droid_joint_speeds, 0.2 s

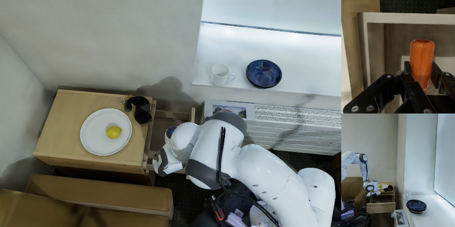R joints 24 55 -8 -121 39 172 25, 476 85 71, -3 -1 -100, 71 70 -3, 29. Camera 205 331 1321, 35 -28 -89, -64 -77 -1

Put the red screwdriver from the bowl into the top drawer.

[-0.01, 0.08, 0.01, 0.07, 0.02, -0.01, -0.02, 1.00]
